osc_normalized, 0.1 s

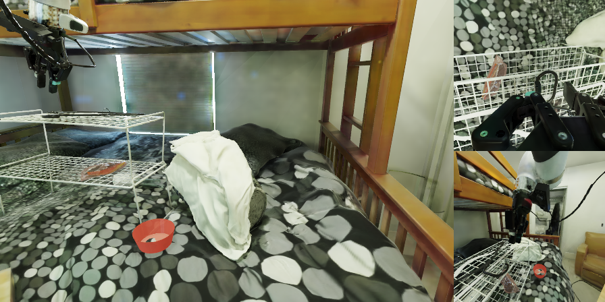R 276 451 461, -17 30 -94, -59 73 35, 36. Camera 224 -469 501, 57 76 -30, 80 -60 -1

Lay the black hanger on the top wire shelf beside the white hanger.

[-0.005, -0.012, 0.004, 0.000, 0.000, 0.000, 0.18]
